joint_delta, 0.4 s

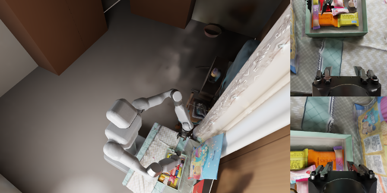R joints 13 91 -100 54 56 -22 -12, 566 119 57, 30 29 -91, 94 6 33, 34. L joints -33 -42 108 -81 -43 12 39, 461 301 130, 0 -20 -98, -100 -8 2, 56. Camera 367 -347 1858, -25 47 -84, 88 47 0

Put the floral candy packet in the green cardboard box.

R501489518512489488495502 L500500500500500500500501
